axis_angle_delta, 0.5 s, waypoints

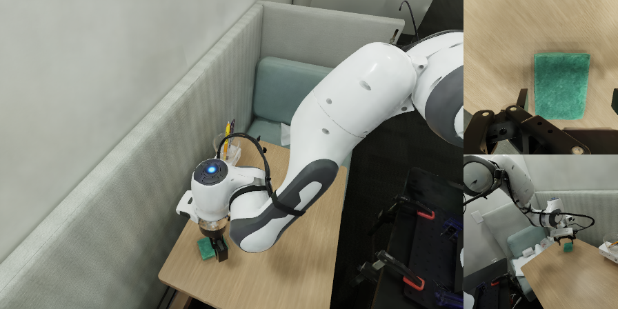R 592 245 39, -3 1 -100, -84 55 3, 87. Camera 410 490 796, 33 -57 -75, -83 -55 5

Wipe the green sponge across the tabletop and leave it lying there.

position: 0.7 -0.1 -2.1; rotation: -0.27 -0.84 0.47 1.6; gripper: 8.8
